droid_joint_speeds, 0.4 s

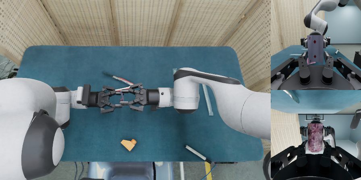R joints -33 37 42 -126 78 111 -18, 479 58 184, -7 100 0, -100 -7 0, 44. L joints -9 32 19 -130 -90 79 116, 477 76 151, 7 -100 0, -100 -7 0, 49. Camera 248 2 856, 37 1 -93, 6 -100 2

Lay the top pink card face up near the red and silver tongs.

[-0.02, -0.01, -0.01, -0.01, -0.02, -0.01, 0.00, 0.16, 0.00, 0.00, 0.00, 0.00, 0.00, 0.00, -0.01, 0.42]
